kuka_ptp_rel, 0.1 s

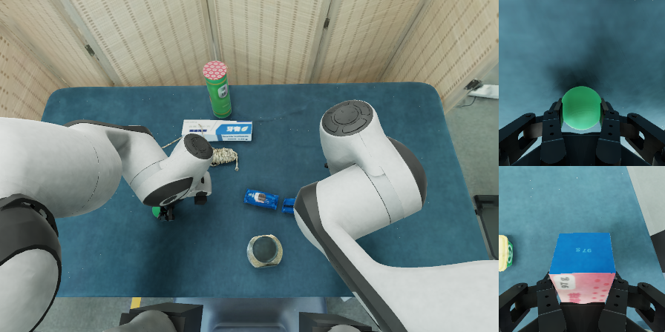R joints 6 -23 6 -155 -21 123 80, 349 -246 204, -7 -35 -93, -98 19 0, 50. L joints 9 12 -16 -150 43 134 -13, 341 270 33, -22 47 -86, -96 -24 11, 39. Camera 147 -17 856, 38 4 -92, 6 -100 -2

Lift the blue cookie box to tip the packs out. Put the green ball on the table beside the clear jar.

R: PTP_REL {A1 -0.89, A2 -1.00, A3 -1.09, A4 -0.67, A5 -0.80, A6 0.13, A7 -1.41}
R: GRIP(14.6)
L: GRIP(15.1)
